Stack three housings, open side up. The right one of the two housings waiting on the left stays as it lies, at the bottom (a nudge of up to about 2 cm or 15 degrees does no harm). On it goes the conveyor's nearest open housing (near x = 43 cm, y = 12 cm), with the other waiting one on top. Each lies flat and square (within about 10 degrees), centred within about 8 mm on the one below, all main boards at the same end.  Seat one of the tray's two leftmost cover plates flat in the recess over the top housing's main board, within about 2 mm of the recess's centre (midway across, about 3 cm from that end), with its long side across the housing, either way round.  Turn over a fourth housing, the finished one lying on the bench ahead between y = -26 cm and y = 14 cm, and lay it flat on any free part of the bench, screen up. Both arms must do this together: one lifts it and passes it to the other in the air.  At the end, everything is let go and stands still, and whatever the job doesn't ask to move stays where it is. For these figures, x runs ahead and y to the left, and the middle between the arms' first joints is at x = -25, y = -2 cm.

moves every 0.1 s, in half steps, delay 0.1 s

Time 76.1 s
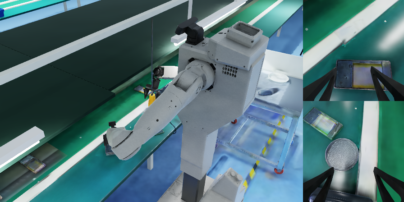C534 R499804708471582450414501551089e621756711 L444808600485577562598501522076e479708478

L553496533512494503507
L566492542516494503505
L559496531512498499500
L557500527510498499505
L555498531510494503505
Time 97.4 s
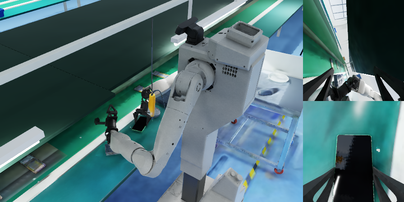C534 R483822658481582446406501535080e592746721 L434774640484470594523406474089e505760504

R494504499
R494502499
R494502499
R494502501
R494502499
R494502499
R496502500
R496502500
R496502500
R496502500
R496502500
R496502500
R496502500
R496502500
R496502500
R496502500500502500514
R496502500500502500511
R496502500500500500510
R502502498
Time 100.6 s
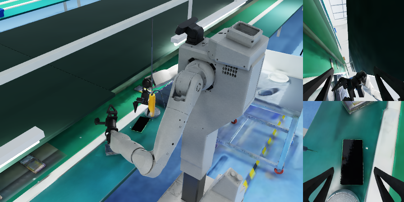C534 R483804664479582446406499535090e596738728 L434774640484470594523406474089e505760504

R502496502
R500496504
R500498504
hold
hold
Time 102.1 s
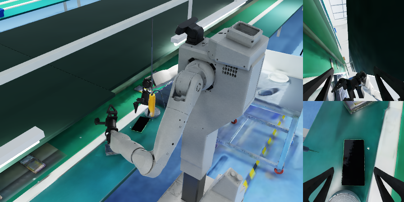C534 R484804664480582446406500535090e596738728 L434774640484470594523406474089e505760504

done
